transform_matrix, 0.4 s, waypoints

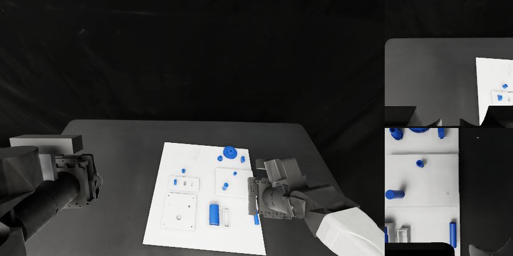R 295 -210 83, 34 -4 -94, -12 -99 0, 63. L 341 248 235, 76 -1 -64, -2 -100 0, 27. Camera 187 33 632, 63 -6 -77, -5 -100 4
right matrix: 0.933 -0.125 0.337 0.295 -0.117 -0.992 -0.043 -0.210 0.339 0.001 -0.941 0.083; gripper: 0.063
left matrix: 0.645 -0.017 0.764 0.341 -0.013 -1.000 -0.011 0.248 0.764 -0.003 -0.645 0.235; gripper: 0.027

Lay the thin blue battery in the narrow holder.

right matrix: 0.947 -0.124 0.296 0.287 -0.120 -0.992 -0.031 -0.218 0.298 -0.006 -0.955 0.061
left matrix: 0.646 -0.012 0.763 0.341 -0.012 -1.000 -0.005 0.248 0.763 -0.006 -0.646 0.235
